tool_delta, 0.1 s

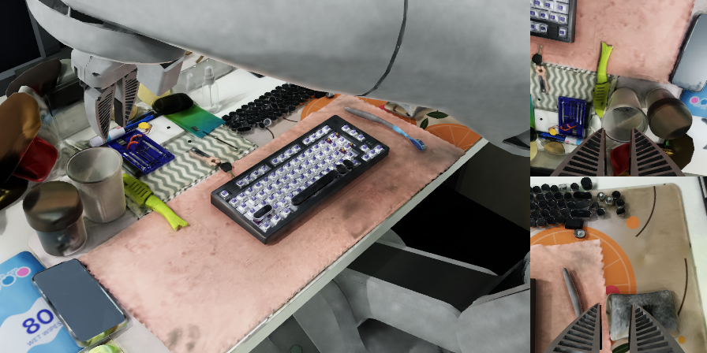R 278 647 1023, -15 97 19, 77 0 64, 34. L -228 523 703, -24 95 20, -57 3 -82, 29. Camera 723, 0 67 75, 100 0 0

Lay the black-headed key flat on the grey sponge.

R504484500501500498501 L500500500500500500501
